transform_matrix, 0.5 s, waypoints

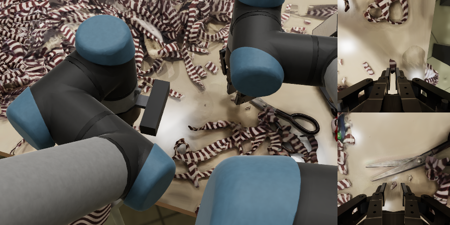R 686 13 32, 1 0 -100, -70 -72 0, 24. L 493 191 60, 0 -1 -100, -100 -6 0, 8. Camera 163 -2 768, 50 16 -85, 31 -95 0
right matrix: 0.716 -0.698 0.007 0.686 -0.698 -0.716 -0.003 0.013 0.007 -0.003 -1.000 0.032; gripper: 0.024
left matrix: 0.060 -0.998 0.001 0.493 -0.998 -0.060 -0.006 0.191 0.006 -0.001 -1.000 0.060; gripper: 0.008

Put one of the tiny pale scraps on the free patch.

right matrix: 0.716 -0.699 -0.001 0.684 -0.699 -0.715 -0.006 0.013 0.003 0.005 -1.000 0.022
left matrix: 0.060 -0.998 0.002 0.493 -0.998 -0.060 -0.007 0.191 0.007 -0.002 -1.000 0.060; gripper: 0.004
